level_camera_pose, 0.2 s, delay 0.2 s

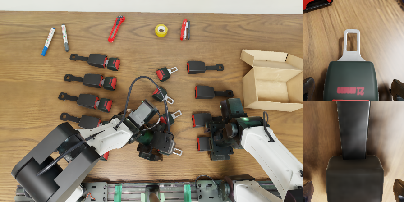R 237 766 106, -17 98 -3, 6 -2 -100, 84. L 69 772 92, 66 71 -25, -35 -1 -94, 84. Camera 788, 3 94 33, 100 -3 0
R559691276483598497506498400084 L517693273566571475465499406084

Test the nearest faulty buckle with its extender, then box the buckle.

R559691276483598497506498400043 L517693273566571475465499406044
